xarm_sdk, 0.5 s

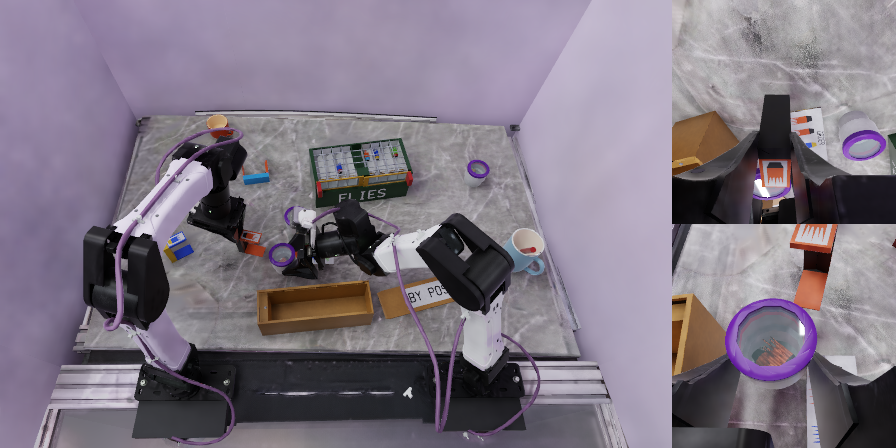R 257 101 85, -2 96 -27, 100 1 -5, 56. L 299 218 137, 4 16 -99, 97 -25 0, 26. Camera -164 16 965, 51 -3 -86, -1 -100 2
right.set_servo_cartesian([257.5, 101.4, 85.5, -168.7, -74.0, 79.7])
right.set_gripper_position(550)
left.set_servo_cartesian([299.0, 218.5, 137.5, 179.9, -9.7, 75.6])
left.set_gripper_position(253)

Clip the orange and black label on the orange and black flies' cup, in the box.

right.set_servo_cartesian([269.8, 114.1, 105.7, -179.1, -77.0, 88.9])
right.set_gripper_position(147)
left.set_servo_cartesian([298.2, 218.3, 137.8, 180.0, -9.8, 75.4])
left.set_gripper_position(0)
